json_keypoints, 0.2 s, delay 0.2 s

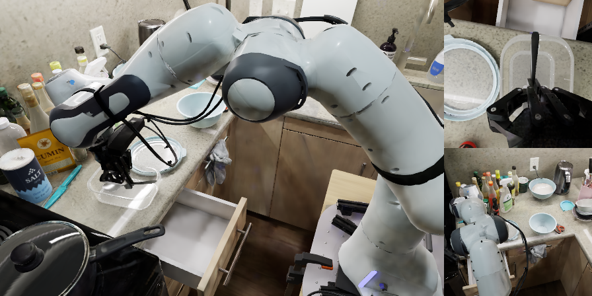R 660 61 38, -29 -6 -95, -20 98 0, 9. Camera 167 482 674, 32 -69 -65, -91 -42 0
{"arm": {"points": [694.7, 68.7, 152.9, 662.7, 47.4, 38.3, 656.8, 75.4, 38.3]}}

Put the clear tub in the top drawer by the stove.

{"arm": {"points": [692.8, 70.5, 160.9, 664.4, 41.9, 45.4, 656.2, 89.0, 45.7]}}
